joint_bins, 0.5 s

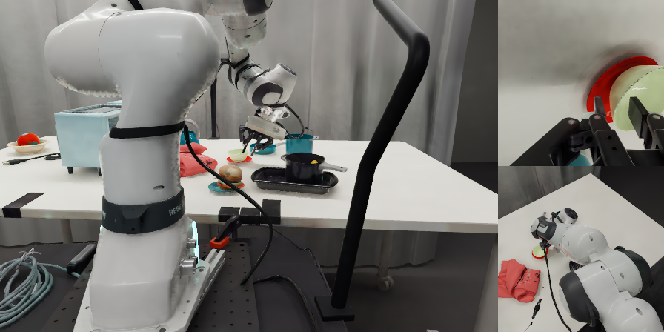R joints -28 48 7 -87 40 143 -46, 725 -217 45, 38 34 -86, 6 92 38, 30. Camera -485 -121 338, 96 -8 -28, -8 -100 0

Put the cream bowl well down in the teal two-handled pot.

129 128 128 127 129 129 128 87
